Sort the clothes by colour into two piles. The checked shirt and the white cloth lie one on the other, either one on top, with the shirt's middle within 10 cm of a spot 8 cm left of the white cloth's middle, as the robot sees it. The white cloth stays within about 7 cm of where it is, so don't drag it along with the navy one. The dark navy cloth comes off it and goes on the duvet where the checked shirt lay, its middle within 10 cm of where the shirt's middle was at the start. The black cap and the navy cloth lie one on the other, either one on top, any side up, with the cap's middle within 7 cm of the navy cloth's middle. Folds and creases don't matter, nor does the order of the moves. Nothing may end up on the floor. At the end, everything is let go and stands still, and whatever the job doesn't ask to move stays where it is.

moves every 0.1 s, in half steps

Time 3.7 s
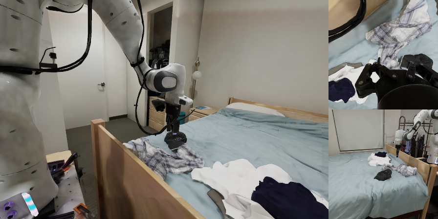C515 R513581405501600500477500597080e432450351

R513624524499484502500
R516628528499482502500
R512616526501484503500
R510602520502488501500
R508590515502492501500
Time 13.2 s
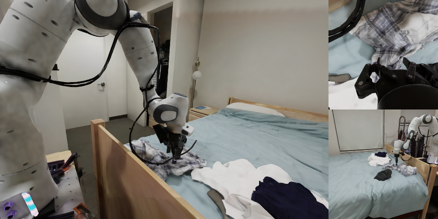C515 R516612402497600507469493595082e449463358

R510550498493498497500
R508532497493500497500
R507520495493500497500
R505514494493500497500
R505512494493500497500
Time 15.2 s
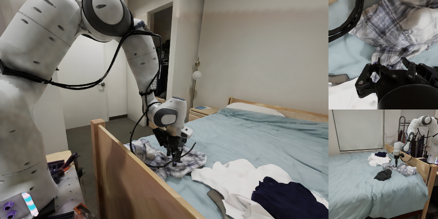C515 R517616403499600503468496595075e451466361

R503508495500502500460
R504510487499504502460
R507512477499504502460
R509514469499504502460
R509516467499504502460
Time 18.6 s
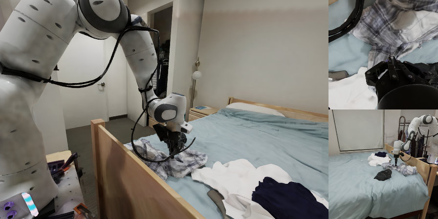C515 R517611406500600504468496595010e448463360

R483402481
R479394483
R475390483
R471390486
R466392488
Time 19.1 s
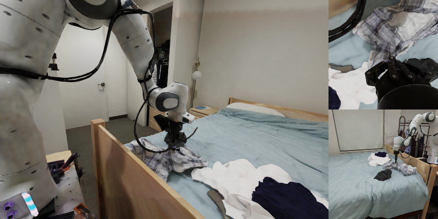C515 R517598406500600504469496595010e442457357

R465394490
R465406490
R467416491
R469436490
R470452488
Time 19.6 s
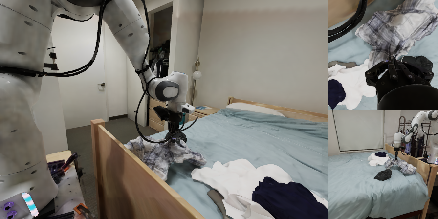C515 R516588407500600504469496595010e436453354

R473464487
R473470487
R475470488
R475470488
R477470489
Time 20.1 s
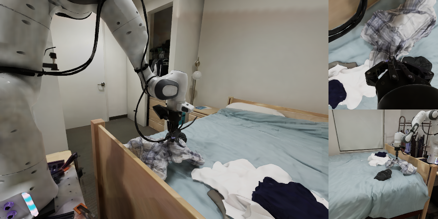C515 R515586406499600504469496595010e435451353

R481474493
R488482497
R496492500
R502498505
R505504507
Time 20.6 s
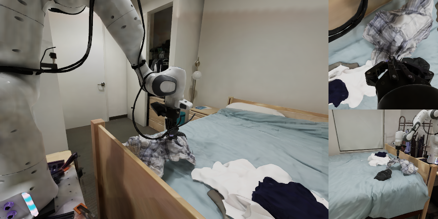C515 R512583405498600503469496595010e431449351

R506504505
R506504505
R507504503
R507504503
R507504503
R507504503
R507504503
R502488505
R495470506
R484442506
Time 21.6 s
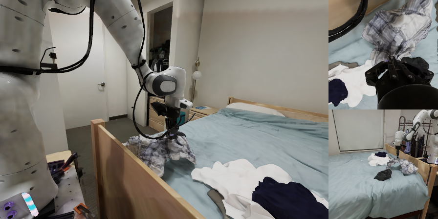C515 R512582406499600504469496595010e431449351

R474418503
R468394498
R467382495
R471376491
R477374489
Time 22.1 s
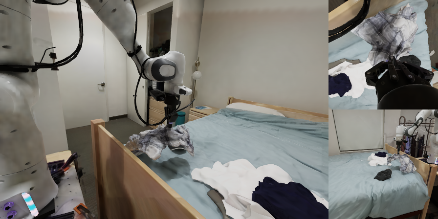C515 R510565407499600504469496595010e422445346

R489376486
R498378486
R506390483
R511402481
R509424482
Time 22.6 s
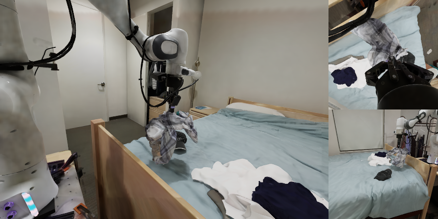C515 R511545406500600504470496595010e415442342

R507440486
R502462487
R496478489
R494486490
R494488490
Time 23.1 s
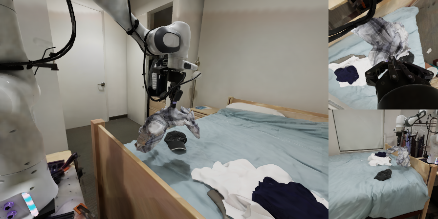C515 R512541405499600504470496595010e415442341

R495488491
R495488491
R495490491
R495492496
R494494499
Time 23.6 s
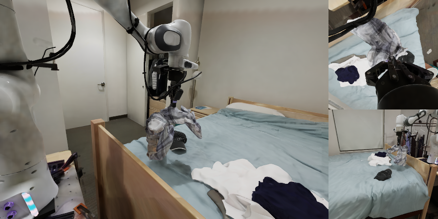C515 R512539404499600504470496595010e414442340

R495498502
R496500503
hold
hold
hold
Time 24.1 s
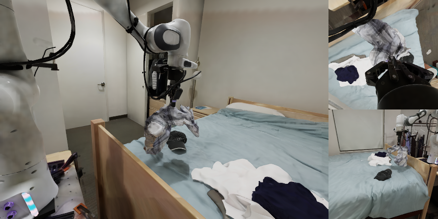C515 R512539404499600504469496595010e414442340

hold
hold
hold
hold
hold
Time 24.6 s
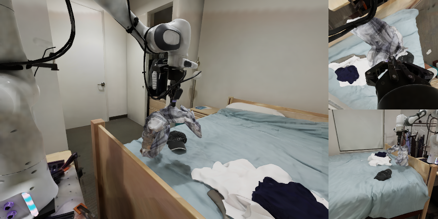C515 R512539404499600504469496595010e414442340

hold
hold
R513500491498492499491
R526494484499484497491
R552488465499470497491
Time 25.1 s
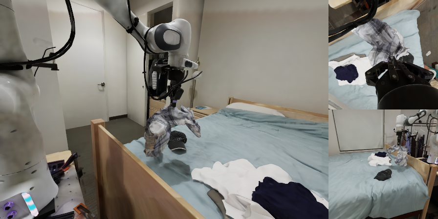C515 R513539403499600503464497593010e414442340

R576480452498458495491
R604472437498444495491
R621470430496436494491
R631470428495430496491
R635470428494426495491
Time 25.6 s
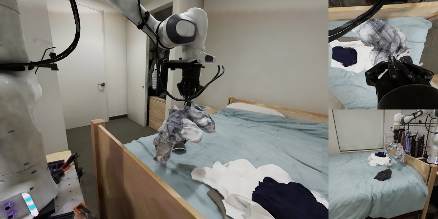C515 R530533389503600503432500573010e420443340

R636470430494426495491
R636472430494424495491
R636472430494426495491
R638472431495426496491
R627488444495434496491
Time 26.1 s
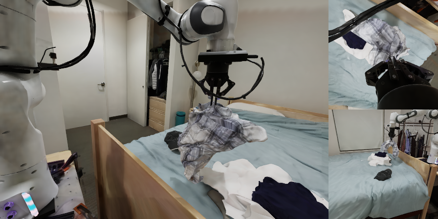C515 R552527373507600501406506533010e431447341

R617506455497442496491
R600542473501462494491
R589570485503478493491
R591588500505490489491
R594594508508496488491
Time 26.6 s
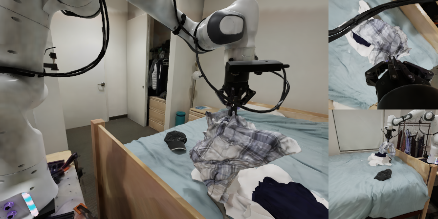C515 R566536366511599500401511512010e442453342

R608592515509498486491
R623586517510500485491
R633586520510500485491
R639588521510500485491
R633592520511500486491
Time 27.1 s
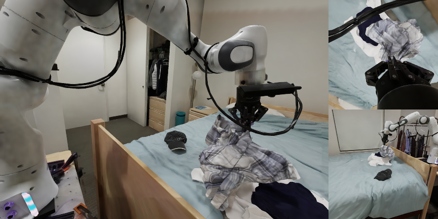C515 R584551367520598502403520511010e455464345

R625598518511502486491
R609600517511502487491
R596600518511502490491
R583602518511500492491
R577604515511500490491
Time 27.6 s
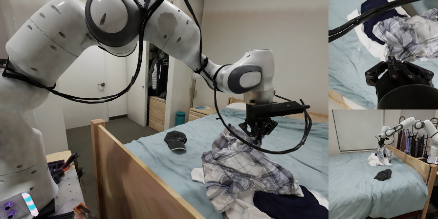C515 R599564369527596504404526512010e466478347

R573604509510500489490
R572606499510500489490
R562598492509502491490
R554590484508502493490
R542576478504502495490
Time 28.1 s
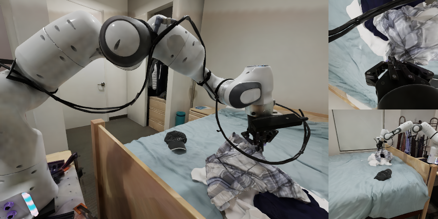C515 R607573374532595507406531513010e471487348

R533568474
R527564471
R524562469
R522560468
R520560468
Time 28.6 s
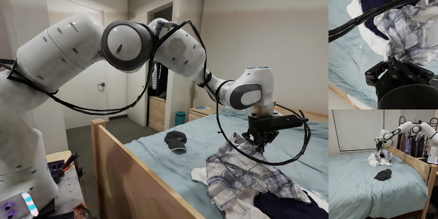C515 R608574374532594507406531513011e472489348

R520560468
R520560468
R520560468
R520560468
R519560469
R519560469
R519560469
R500500500500500500490
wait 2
R499510493
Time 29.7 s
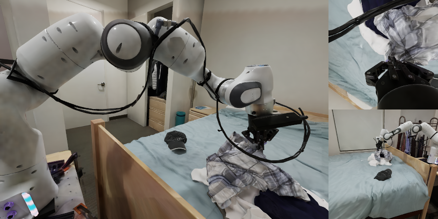C515 R608572375533594507406532512011e472488348

R500516491
R500516491
R500514491
R500514491
R500514491
R501512494
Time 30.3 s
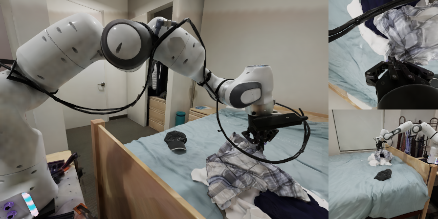C515 R608573375533594507406532512011e472488348

R501512494
R501510494
R502510496
R502510496
R502510496
R502510496
R502510496500500500540
R502510496500500500540
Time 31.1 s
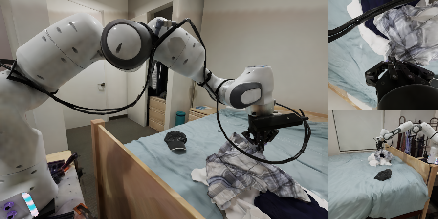C515 R608573374533594507406532512016e472488348

R502510496500500500540
R501506503500500500535
R502492514503500499527
R503478521502498496518
R504476520502498496509
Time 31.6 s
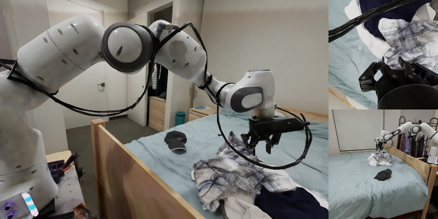C515 R608576372532595506406531512055e473490347

R501480516
R498486508
R497492501
R496496498
R496500498
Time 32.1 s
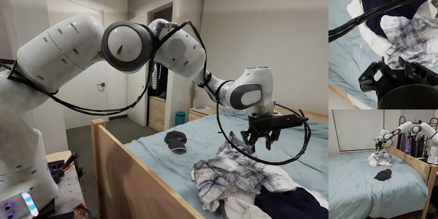C515 R609574374533594507406532512055e472489348

R495502497
R495502497
R495502497
R495494497503510504500
R493486497505516504500
R491468496509532504500
R489454495511544505500
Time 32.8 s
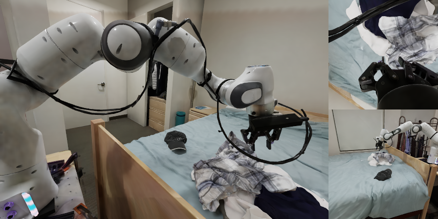C515 R609572374533594507407531521055e472488348

R486438493514558509500
R482430491515566510500
R480426490517572511500
R480428486518574509500
R481432480520576510533
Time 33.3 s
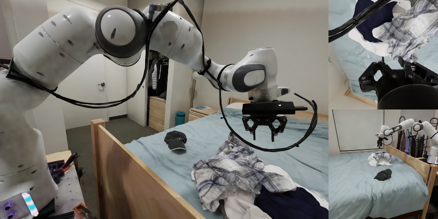C515 R606559371530595503423523560056e469482349

R481436475520576510533
R479442470520576510531
R477444465518576509522
R474448461518578509514
R472450457518576509505
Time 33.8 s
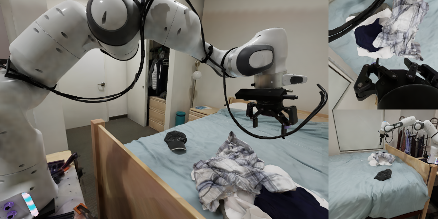C515 R602548363526597500460511591089e466477348

R468454456520576510500
R465456452520576510500
R466460455518572509500
R466462459518566509500
R468470469516556508500
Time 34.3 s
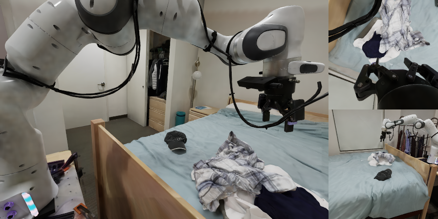C515 R597540352522598500504499600089e463473346

R471474477514548507500
R478482485511536505500
R482486491509528504500
R487494500505518503500
R488498506505510503500
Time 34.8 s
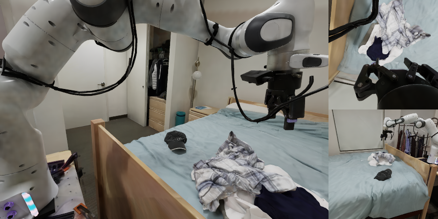C515 R595537348520598501523495597089e461471345

R491500509504506502500
R491498509
R494498508
R494498508
R495498506
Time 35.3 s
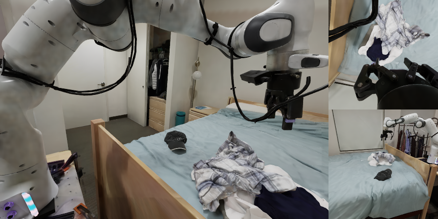C515 R594537349520598501525494597089e461470345

R496498505
hold
hold
hold
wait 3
R503514490503506499500
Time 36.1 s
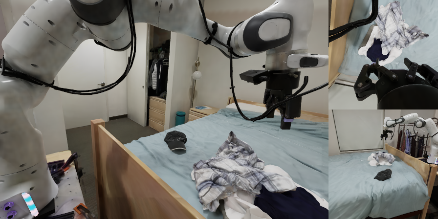C515 R594537349519598502526493596089e461470345

R504526482504512497500
R507552463507524495500
R514570449510532489500
R515592432511540486500
R514604420514548485500
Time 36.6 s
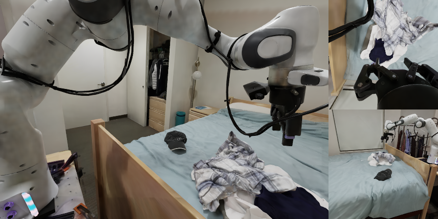C515 R595548341523597503543487590089e461470345

R511604421514548485500
R512598426514546485500
R514584438511540486500
R516572448509534486500
R518556462505526489500
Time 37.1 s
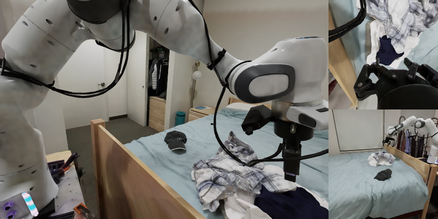C515 R595565328530595504564477573089e462470343

R518544471504520491500
R519526483502512492500
R520514490501506494500
R521508494498502495500
R520506496
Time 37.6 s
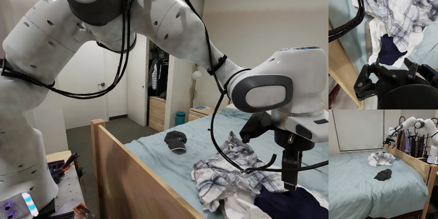C515 R595568326531595504568475569089e463471342

R520506496
R520506496
R517506497
R514506498
R511504501
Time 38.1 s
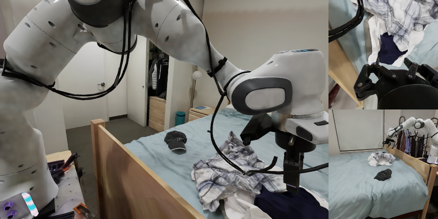C515 R596569325533594502568474569089e463472342

R510500503
R506498501
R504498500
hold
hold
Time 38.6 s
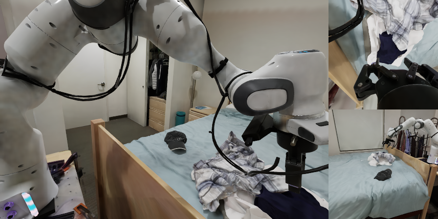C515 R597569325534594503568474569089e464473342

hold
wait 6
R497518501
R497538501
R497572501500498500500
R500598500500496500500
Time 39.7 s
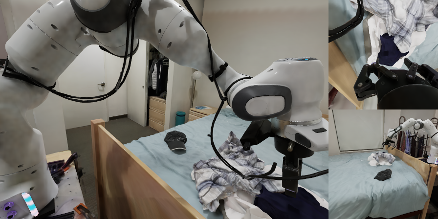C515 R597575326532595503568475569089e465475342

R504608500
R508608502500496496500
R513596504500496496500
R518586509501496494500
R521566508501496494500
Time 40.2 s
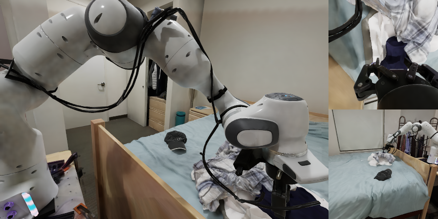C515 R596595326531595502568476569089e471484342

R521550508501496494500
R518526504501496494460
R517510502501496494460
R513498500503496495460
R508500497502498496460
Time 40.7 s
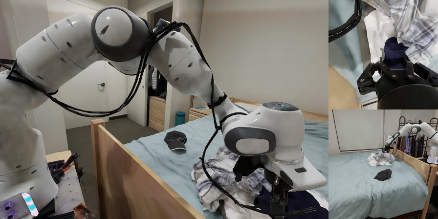C515 R598599328532595502568475570063e473488342

R503506493502498496460
R500510491501498498460
R498510490499498497460
R498510490498498499460
R497512492498500499469
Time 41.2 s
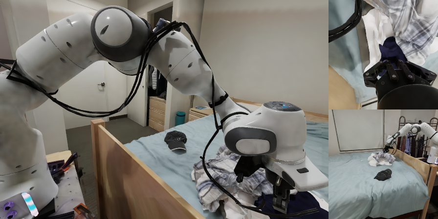C515 R599598328533594504566474570018e473488342

R497512492498500499478
R495512496498500499487
R497510496498500499488
R497508496498500499488
R497506496500500500488
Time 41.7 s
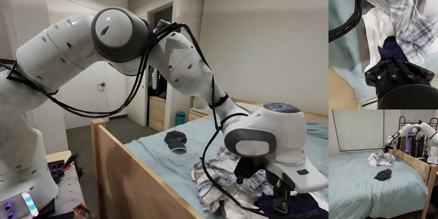C515 R599599327534594504566474570012e473488342

R497506496
R496506498
R496506498
R496504498
R496504498
R496504498
R496504498
R496504498
R496504498
R496504498
R496504498
R496504498
R496504498
R496504498
R496504498
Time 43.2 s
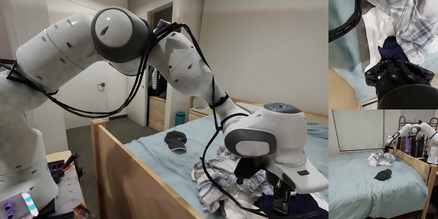C515 R599599327534594504566473570012e473488342

R496504498
R496504498
R496504498
R496504498
R503490490
R508474479
R517452466
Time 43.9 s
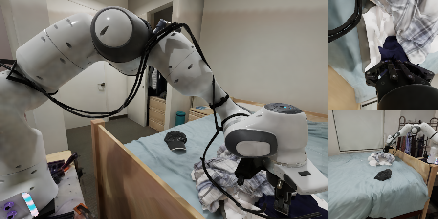C515 R599599326534594504566473570012e473488341

R524430456
R525412452
R526396455
R521384466
R517374475
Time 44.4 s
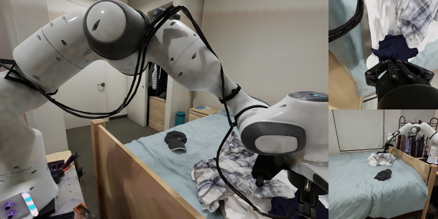C515 R604588316535594504567472569011e473487337

R508362484
R502354487
R492346494
R485344499
R477342507
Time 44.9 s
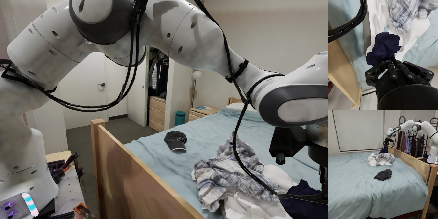C515 R606567312536593504565472571010e470480335

R472342513497504505490
R465338523497504505490
R458336531497504505490
R453334542498504504490
R447336545500506504490
